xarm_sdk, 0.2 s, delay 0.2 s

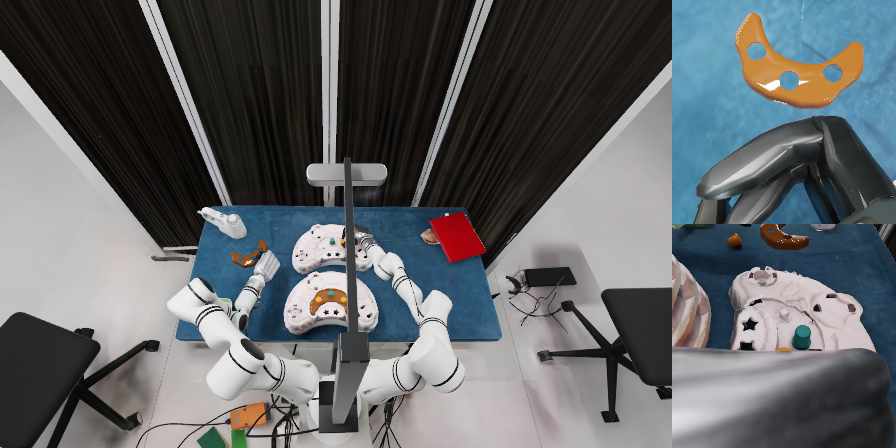R 564 -24 66, -5 76 -64, 100 6 0, 16, tips -12 96 112, -28 114 139, -35 81 101, -52 80 94, -58 82 63. L 456 294 60, 38 37 -85, 74 -68 3, 30, tips 9 92 123, 24 117 145, 29 81 93, 42 77 76, 60 72 74. Camera -174 23 1278, 56 -1 -83, 1 -100 2
right.set_servo_cartesian([564.4, -24.0, 66.4, -180.0, -49.9, 93.7])
right.set_gripper_position(133)
right.move_thumb(-12.5, 95.7, 112.3)
right.move_index(-28.4, 113.6, 139.5)
right.move_middle(-34.8, 80.7, 100.6)
right.move_ring(-52.1, 79.5, 94.0)
right.move_little(-58.3, 82.0, 62.6)
left.set_servo_cartesian([456.2, 293.7, 59.8, 177.8, -32.2, 48.5])
left.set_gripper_position(255)
left.move_thumb(8.7, 92.0, 122.9)
left.move_index(24.1, 116.7, 145.3)
left.move_middle(29.4, 80.9, 92.5)
left.move_ring(41.7, 77.4, 76.0)
left.move_little(60.2, 72.3, 73.6)

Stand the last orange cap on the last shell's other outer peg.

right.set_servo_cartesian([563.6, -22.6, 66.9, -179.7, -50.5, 93.2])
right.set_gripper_position(0)
right.move_thumb(-12.5, 95.6, 112.5)
right.move_index(-28.3, 113.4, 139.4)
right.move_little(-58.3, 82.0, 62.7)
left.set_servo_cartesian([426.3, 299.4, 54.4, 179.2, -37.7, 44.9])
left.set_gripper_position(328)
left.move_thumb(8.7, 91.9, 123.1)
left.move_index(24.1, 116.2, 145.2)
